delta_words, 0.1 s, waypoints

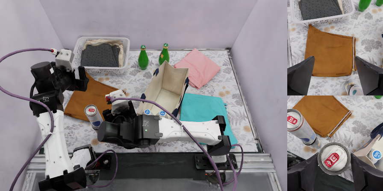R -99 665 310, -35 46 82, 92 -1 40, 53. L -281 631 471, 19 44 88, 98 -1 -20, 78. Camera 971, -1 86 52, 100 1 0

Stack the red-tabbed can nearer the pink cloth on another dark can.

R left 15 down 29 away 2 tipnear 2 ccw 1 tipright 1 close 40 L right 0 tipaway 0 open 1
